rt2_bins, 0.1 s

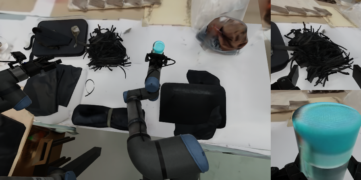R 910 -266 128, 90 -9 -42, -10 -99 0, 71. L 753 325 250, 72 -52 -46, -40 -85 33, 87. Camera 467 -195 870, 22 7 -97, 11 -99 -4

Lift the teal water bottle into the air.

0 128 129 129 128 128 128 162 121 110 126 131 119 112 4
